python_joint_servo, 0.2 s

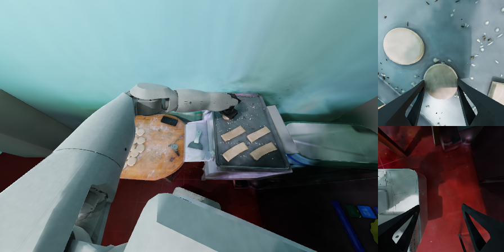R joints 29 -9 -8 47 -2 1 12, 43 -382 -237, 35 0 -94, 0 -100 0, 89. L joints 71 23 -97 -72 111 45 -35, 697 -18 270, 30 -15 -94, -46 -89 -1, 63. Torso joints -149. Base. Head 18 58. Camera 141 73 925, 50 18 -85, 33 -94 -1
right.servo_j([0.506, -0.164, -0.132, 0.822, -0.042, 0.025, 0.206])
right.gripper.move(0.089)
left.servo_j([1.241, 0.393, -1.685, -1.251, 1.935, 0.781, -0.606])
left.gripper.move(0.063)
torso.move(-0.149)
base.move(0.000, 0.000, 0.000)
head.move(0.314, 1.017)

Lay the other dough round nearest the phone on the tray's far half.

left.servo_j([1.240, 0.393, -1.685, -1.251, 1.935, 0.781, -0.606])
left.gripper.move(0.065)
head.move(0.313, 1.019)
